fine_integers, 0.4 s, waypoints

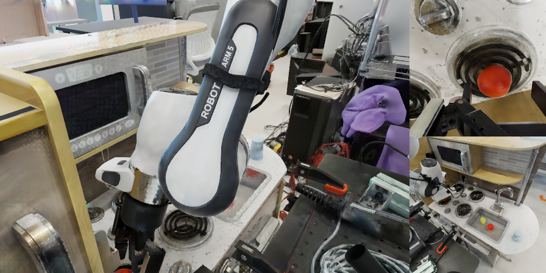R 539 222 60, 9 34 -93, -95 30 2, 72. Camera 223 405 524, 53 -70 -48, -80 -61 0
53870,22211,6028,-16766,22921,3257,7207

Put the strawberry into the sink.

54885,23144,3244,-16653,22849,3009,6818
